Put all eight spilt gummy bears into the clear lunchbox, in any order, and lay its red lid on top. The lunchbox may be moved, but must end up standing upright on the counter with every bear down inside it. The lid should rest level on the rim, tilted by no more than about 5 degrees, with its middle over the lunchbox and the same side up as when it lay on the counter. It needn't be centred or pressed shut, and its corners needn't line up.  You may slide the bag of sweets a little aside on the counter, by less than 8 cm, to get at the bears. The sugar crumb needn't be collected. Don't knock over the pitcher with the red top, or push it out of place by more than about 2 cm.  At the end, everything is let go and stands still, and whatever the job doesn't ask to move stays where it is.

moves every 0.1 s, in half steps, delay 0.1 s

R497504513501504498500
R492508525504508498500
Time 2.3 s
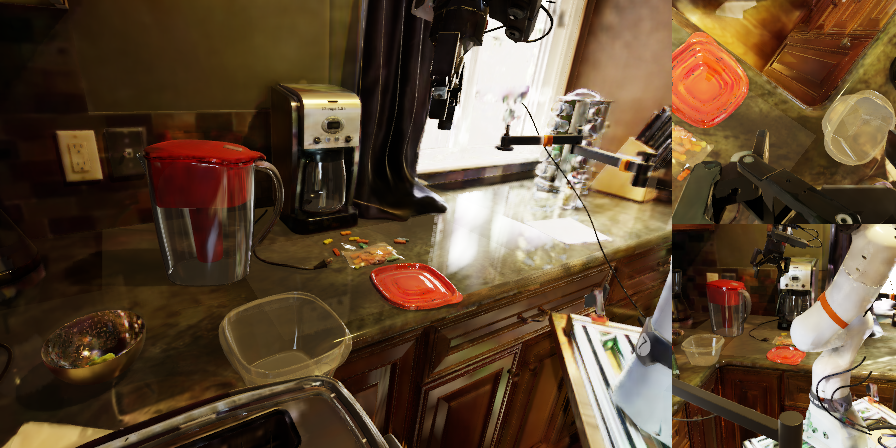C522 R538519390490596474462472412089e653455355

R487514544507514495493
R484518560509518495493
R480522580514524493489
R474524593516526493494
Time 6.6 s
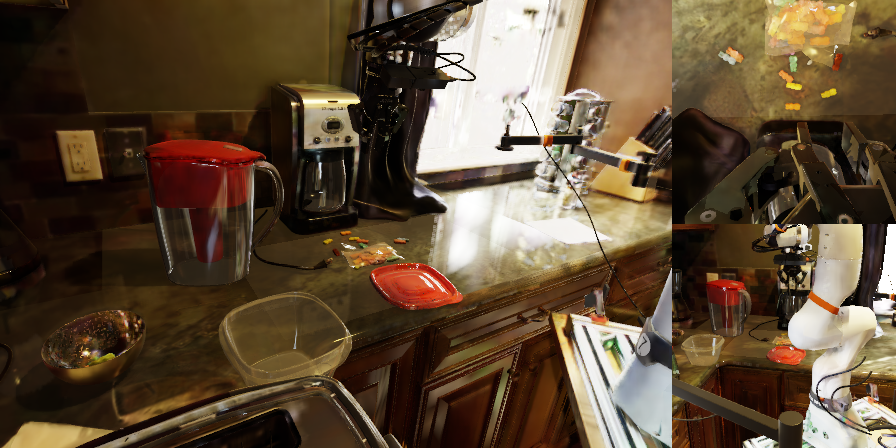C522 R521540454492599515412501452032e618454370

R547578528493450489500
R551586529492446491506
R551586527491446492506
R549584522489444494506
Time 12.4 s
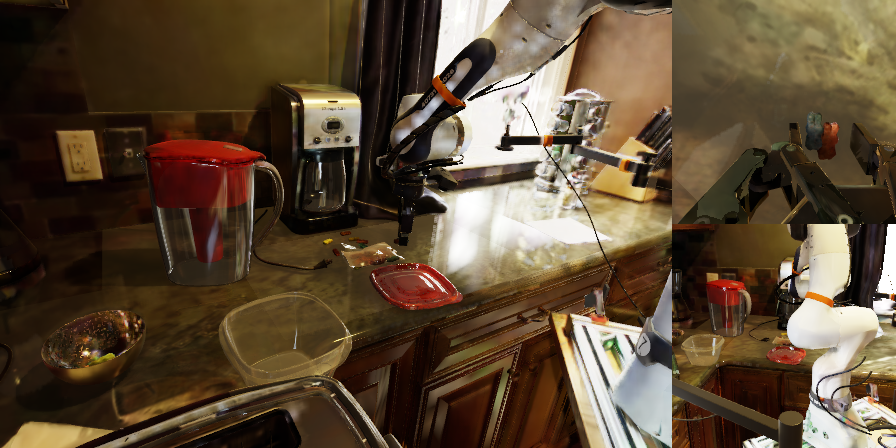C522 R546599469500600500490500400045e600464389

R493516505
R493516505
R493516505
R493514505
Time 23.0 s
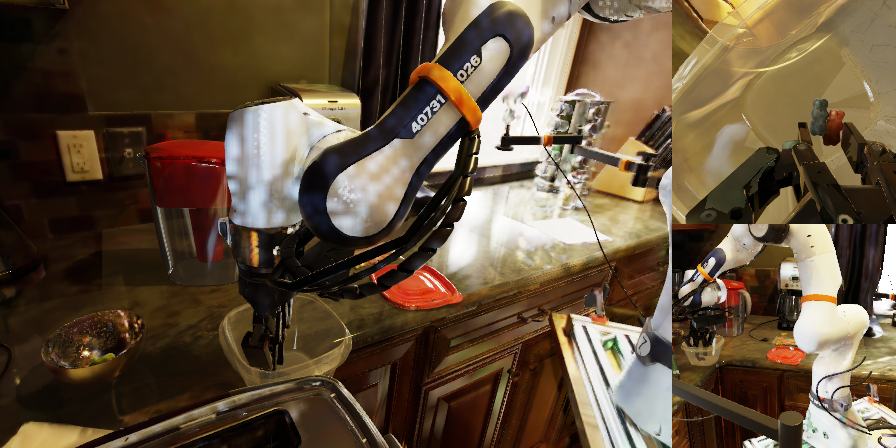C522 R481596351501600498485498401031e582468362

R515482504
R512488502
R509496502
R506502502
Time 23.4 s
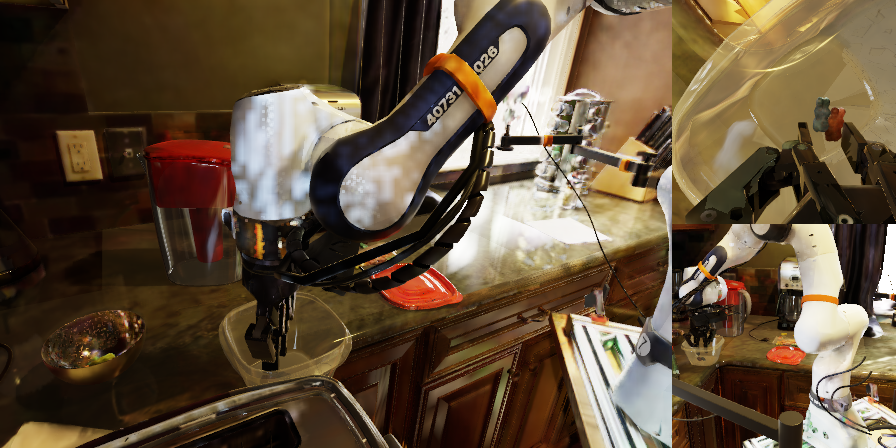C522 R482593352499600500484500401031e585466361

R503504503
R500504500
hold
R497502497
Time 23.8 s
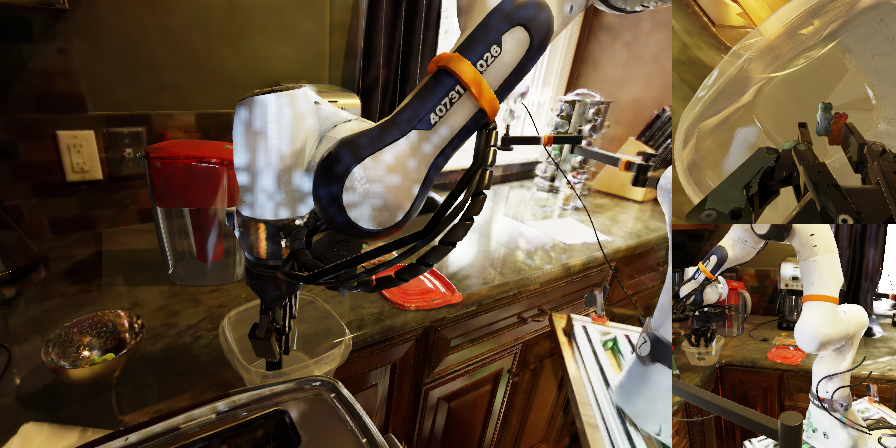C522 R483593352500600500484500401031e585466361

R496502499
R494502498
R494502498
R494502498
R494502498
R494502498
R496502499
R497504497
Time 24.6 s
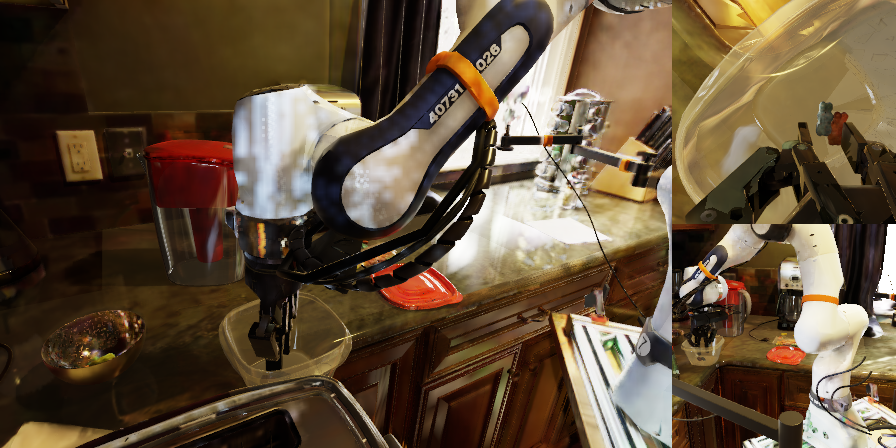C522 R483593352500600500484501401031e585466361

R498504499
hold
hold
hold
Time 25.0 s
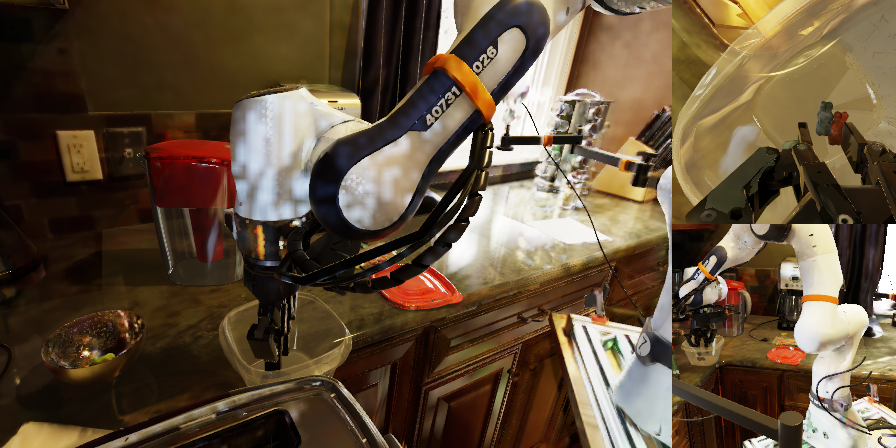C522 R483593352501600500484500401031e585466361

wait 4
R500484500
R500470500
R502450501
R504432501
R509412505
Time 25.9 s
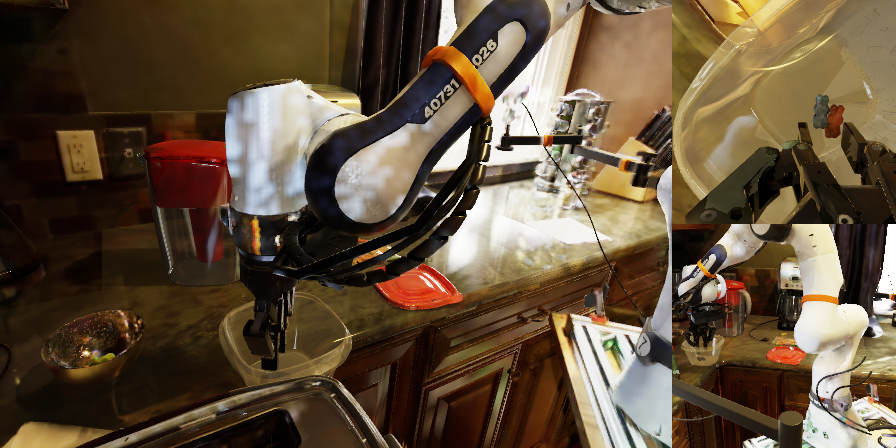C522 R482590352501600501484501401031e585466361

R512398507
R519398524497506500500
R526404537496510502500
R532426558496516502493
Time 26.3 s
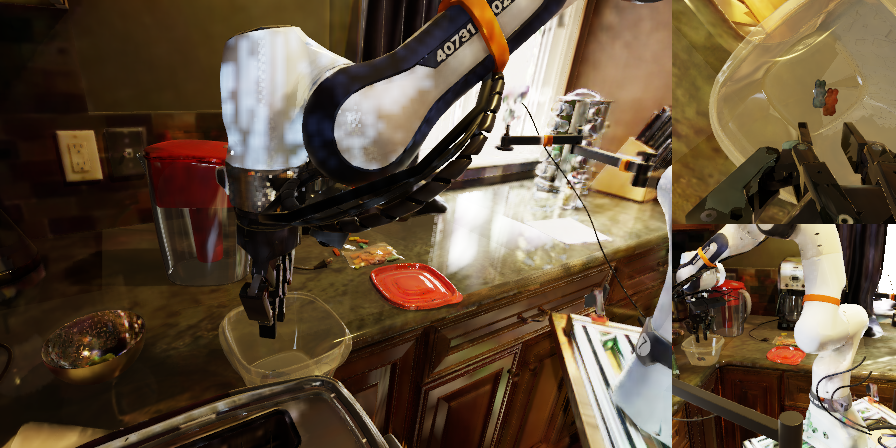C522 R481578354500600502483502402031e591463361

R538444573494520501493
R543468585496522499491
R548484589496524499500
R549494588496524499493
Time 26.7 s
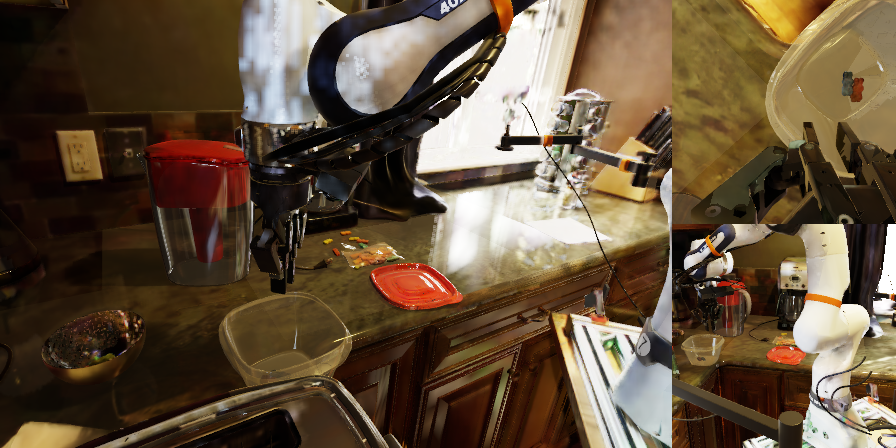C522 R484569365500600502474502404022e596460362

R551498586496526502500
R549498585496526502492
R549498585496526502500
R545498584496528505494
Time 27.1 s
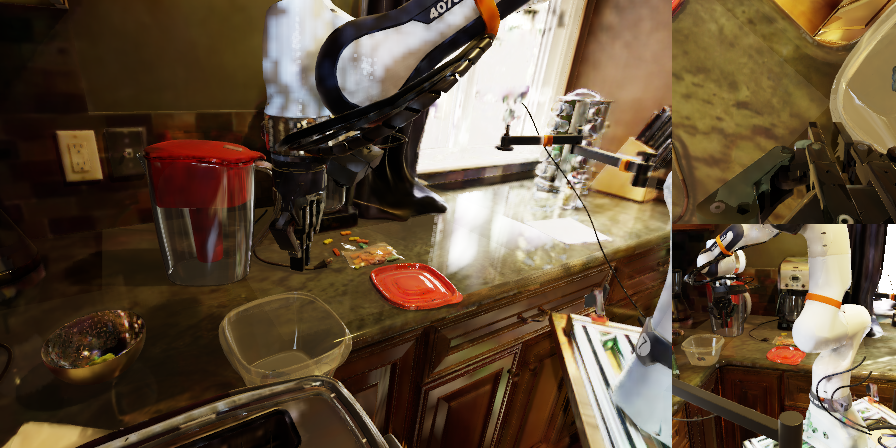C522 R489569380502600502463502407014e599459365

R543500583496528505500
R543500583496530505494
R540502583498530506500
R537504583498530506494
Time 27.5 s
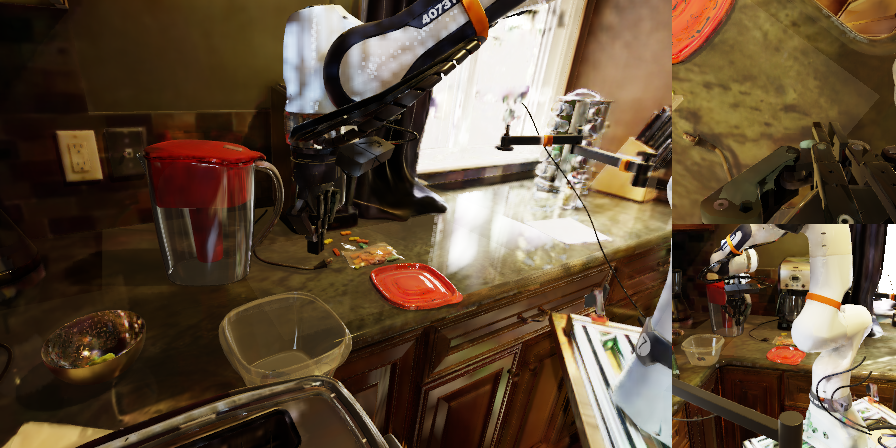C522 R494570394503600501452503412007e601458367

R536506582496530507500
R536508582496530507500
R535508583496530507500
R532510584499530507500
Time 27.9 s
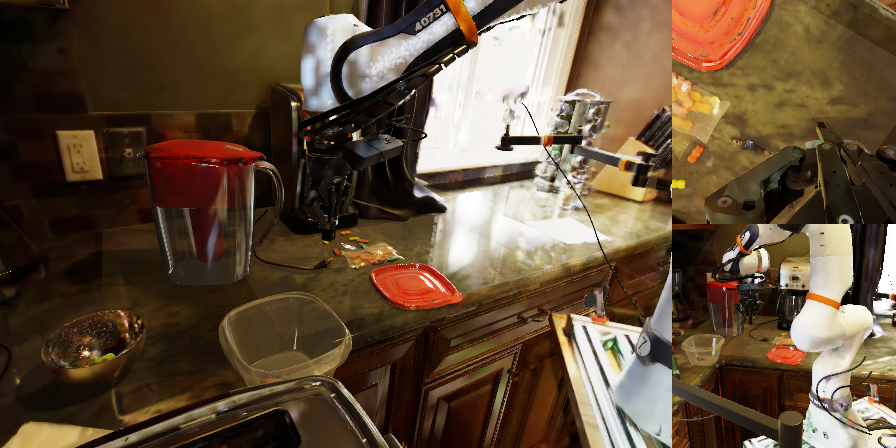C522 R500571408503600501442503419003e602458369

R529512584499530507500
R527516583499530507490
R526522584498530506497
R524524587498530506498
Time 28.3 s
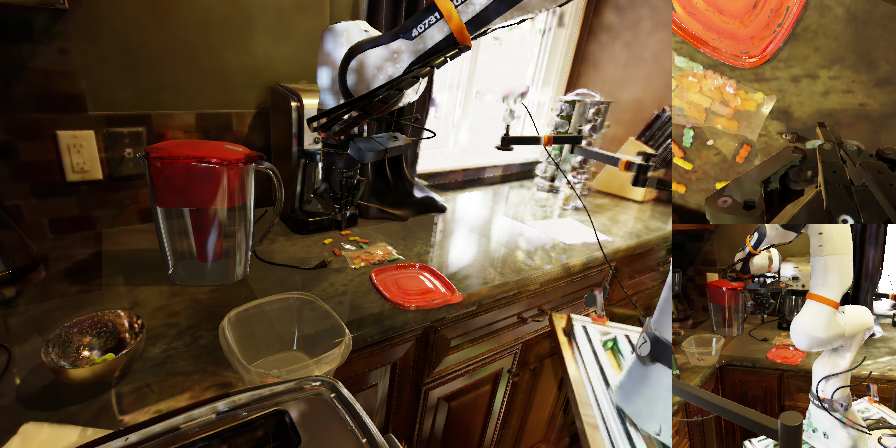C522 R505572421503600501432503427002e602458372

R522526589498530506500
R517526592499530507500
R514526592499530507500
R513530591499530507500
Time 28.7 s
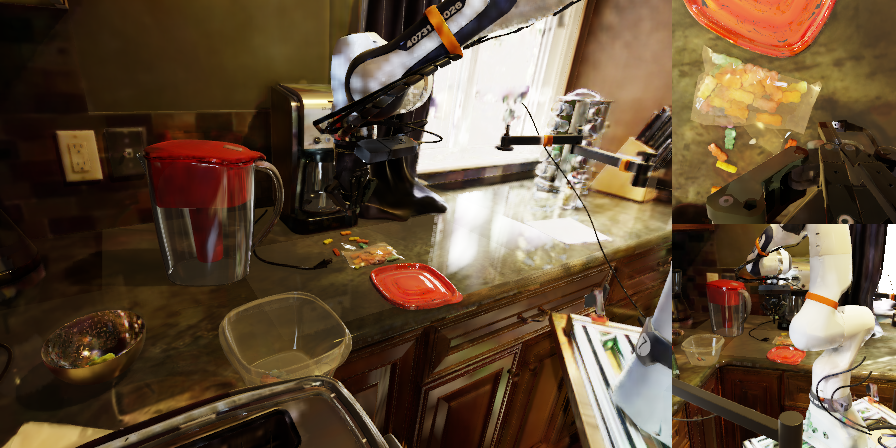C522 R510574433503600500425502434000e602459375

R513534591501530506500
R503526565501522506500
R500530560501520506500
R496530551501518506500
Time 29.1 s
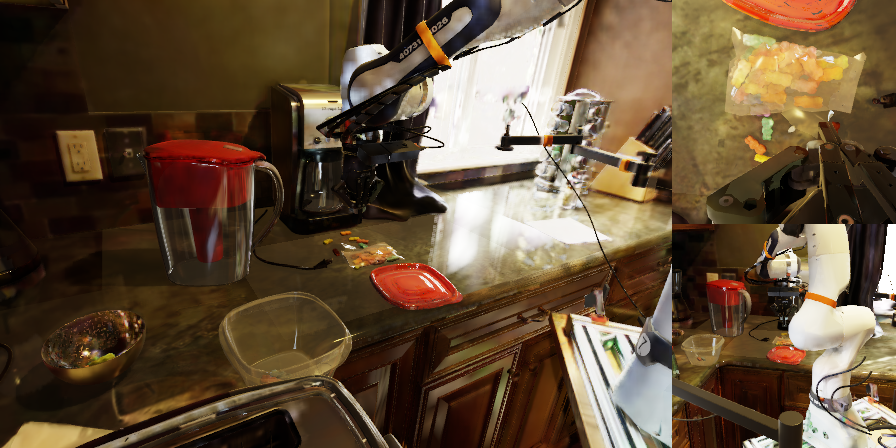C522 R514578446503600500418502443000e599461379

R499532551501518506500
R497526541501516506500
R496528533501514506500
R494526526501512506500
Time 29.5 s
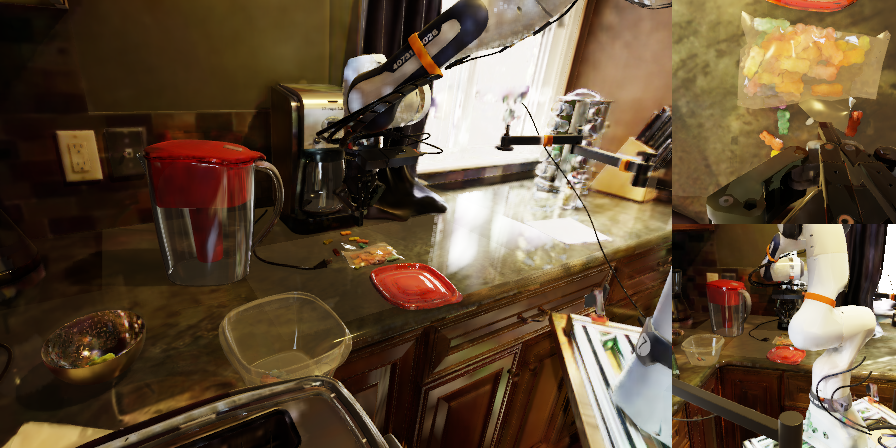C522 R516582452503600500415502448000e596463382

R492526522501510506500
R493526520501510506500
R493524520501510506500
R495522519501508506500
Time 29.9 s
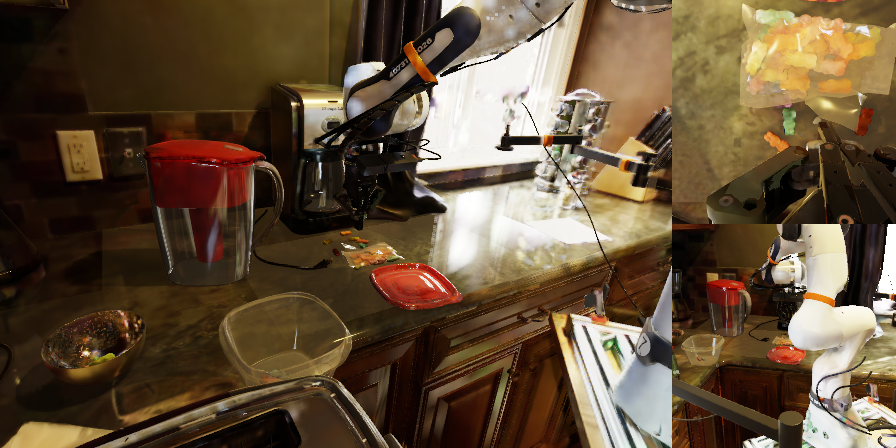C522 R516586454503600499413502450000e594465383

R495522519501508506500
R493520518502508507500
R493514515502508507500
R494510513501506506500
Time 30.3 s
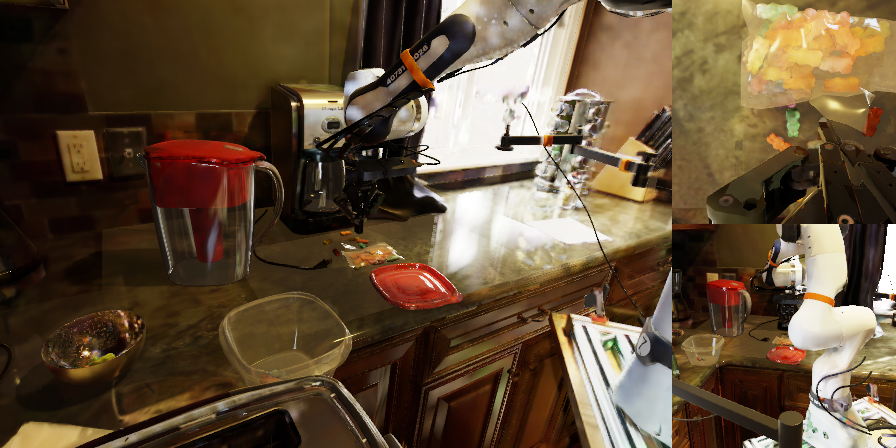C522 R516588455503600499413502452000e593466384

R494506511501506506500
R494502511501506506500
R494502511501506506500
R494502511501506506500
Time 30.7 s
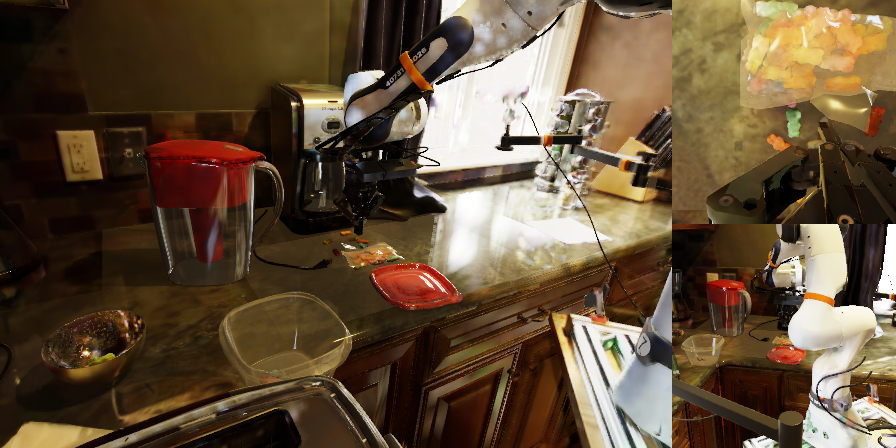C522 R516589456502600499412502452000e593466385

R495502509502504504500
R496504507
R497502503
hold
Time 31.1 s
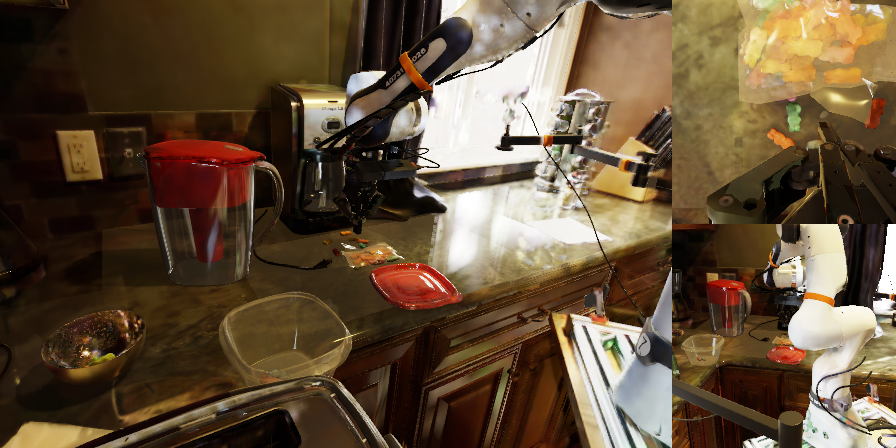C522 R516589457500600500411500454000e593466385

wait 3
R500522500
R499542504
R500544503
R502546501
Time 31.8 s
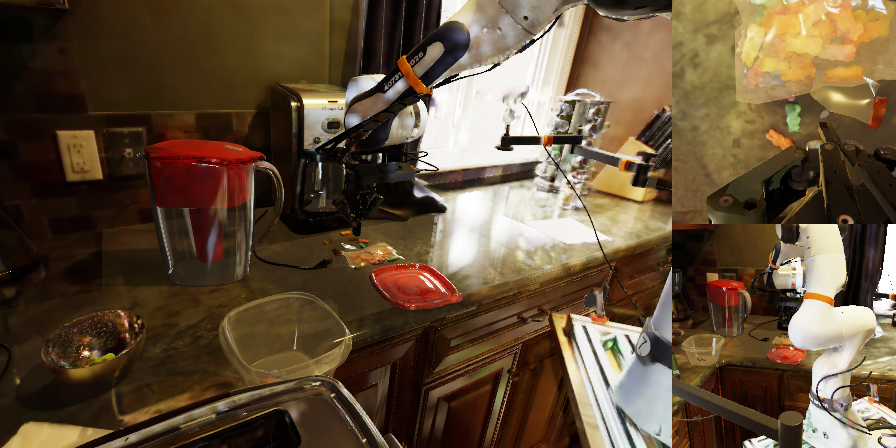C522 R515592457500600500411500454000e591467386

R502540501
R502530501
R501524498
R506514489
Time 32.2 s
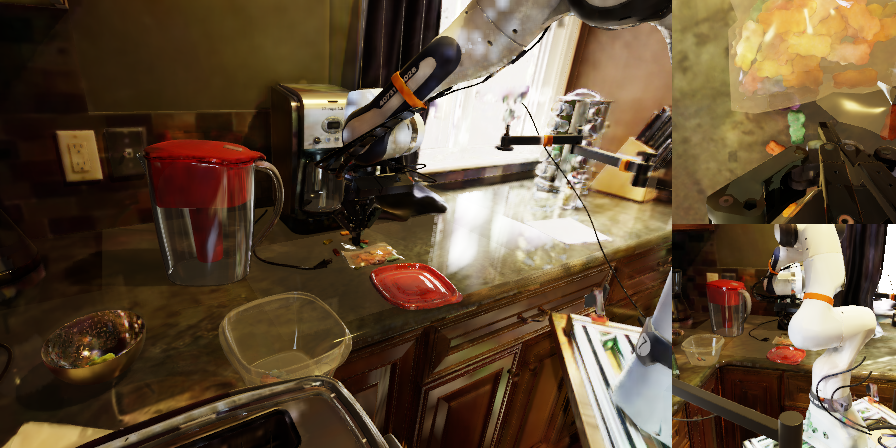C522 R515598458501600500411501455000e589470387

R510506482
R514502477
R514500477
R518498476
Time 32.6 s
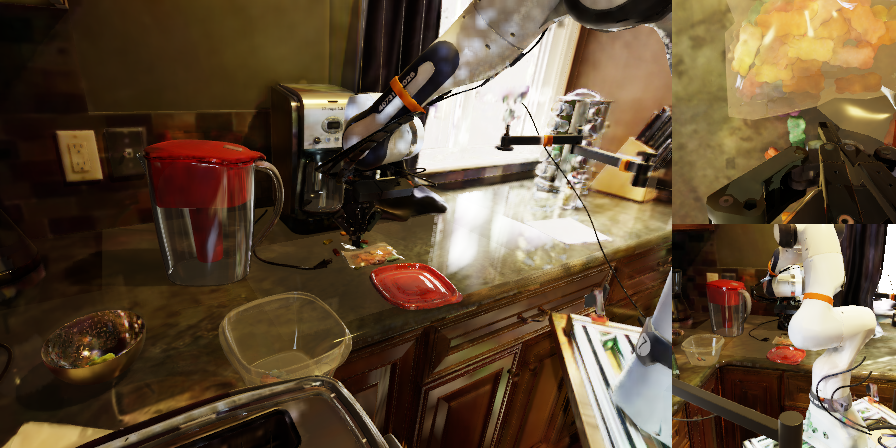C522 R516600457501600500411501455000e588470387

R519494474
R521492471
R524492468
R523492470
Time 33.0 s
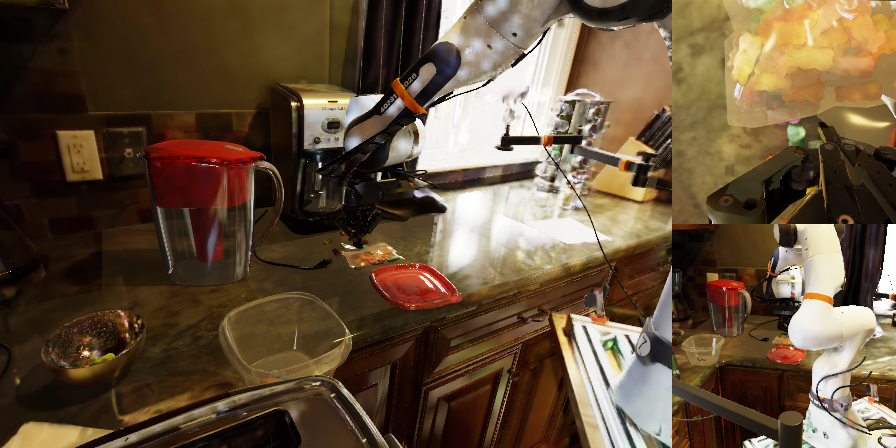C522 R516600456500600501411501455000e589470387

R520492473
R518492478
R515492482
R516492484
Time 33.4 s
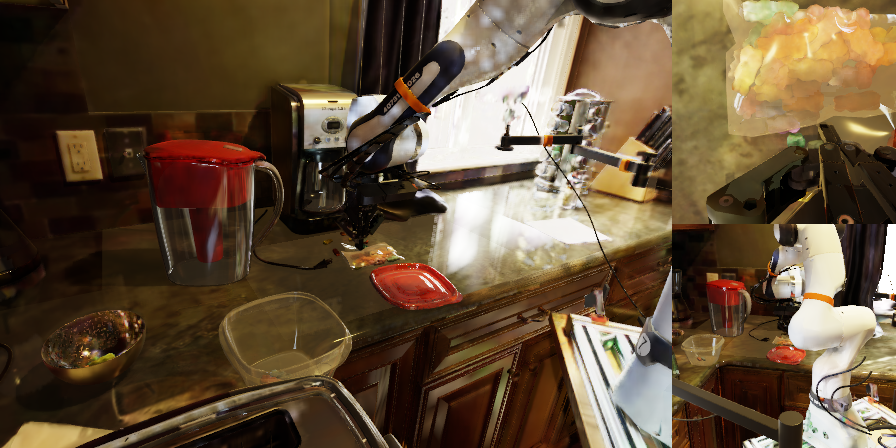C522 R517600454500600500411500454000e589469386

R514492483
R513492485
R509492489
R504494495
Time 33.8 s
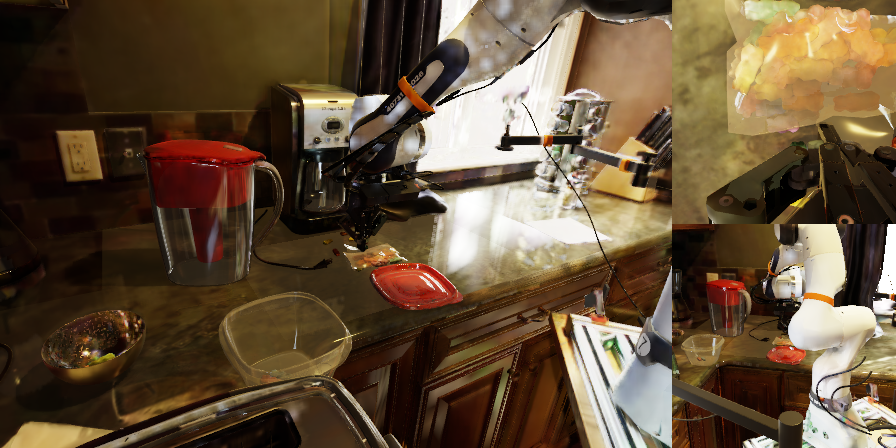C522 R519600453500600500411500454000e590468385

R503496500
hold
R499502504
R498502506
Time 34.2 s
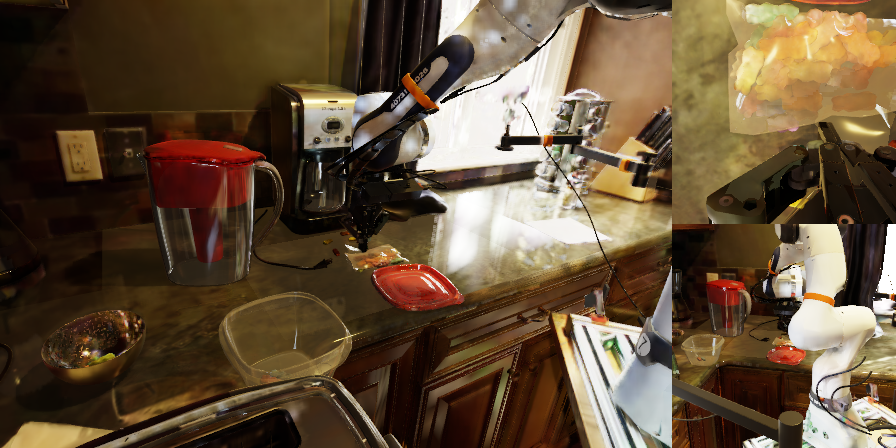C522 R519599452500600500411500454000e592467385

R498502506
R498502506
R498502506
R499502504
R499502504
R499502504
R494488511
R490474515
R492458525504506501514
R499444533509510502510
R508452528510514503527
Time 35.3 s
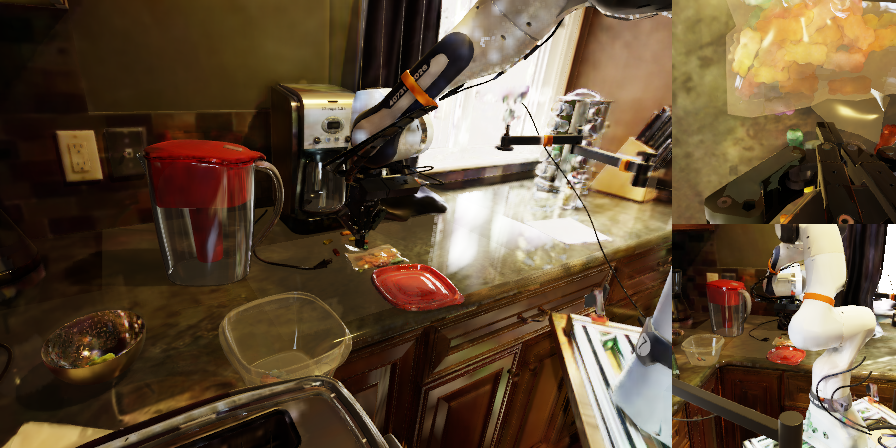C522 R517596455499600502411500454008e592467385

R515462520510516503518
R517476511512516505517
R517486504513518506507
R518490500513518506500
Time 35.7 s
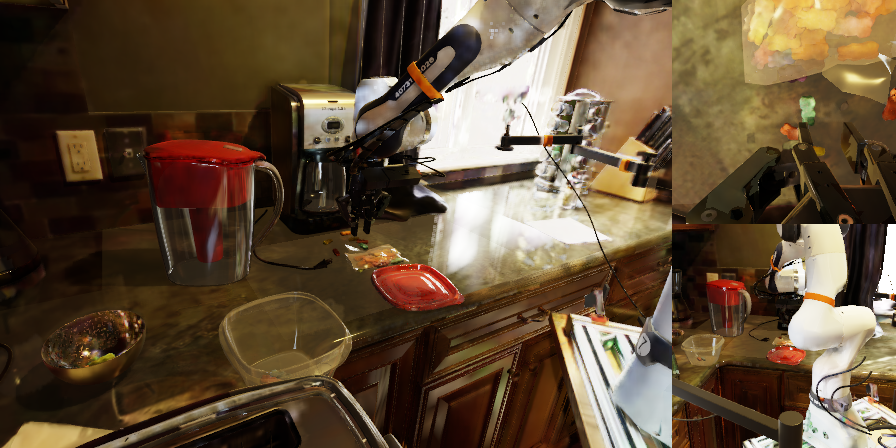C522 R518591460497600508409501458031e594465384

R516492493507514504500
R513492490503510503500
R512492489500506503500
R509492489502506501500
